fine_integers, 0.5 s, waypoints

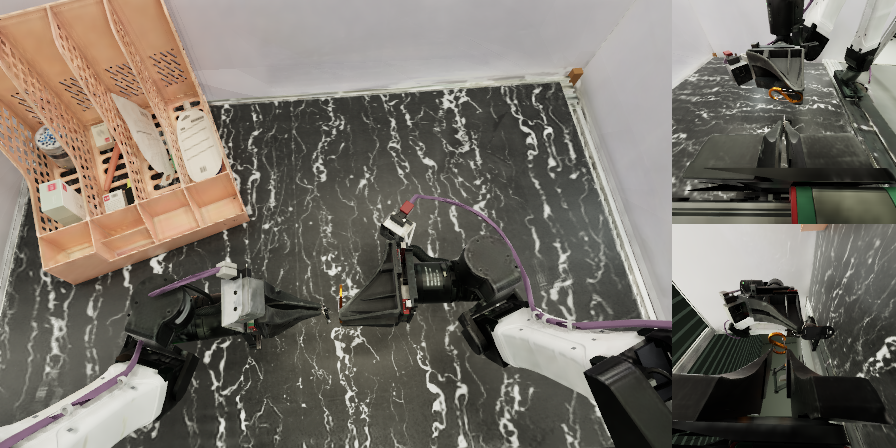R 271 -21 168, 6 100 -3, -8 -3 -100, 21. L 279 29 146, 5 -100 -3, -100 -5 5, 1. Camera 156 4 750, 38 -3 -92, -8 -100 0
27069,-2109,16787,-16013,1091,148,2133,27907,2946,14619,12964,-11706,11948,125

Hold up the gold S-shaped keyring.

26115,-1999,18042,-15760,261,141,0,26990,2430,15475,12296,-11971,12006,0
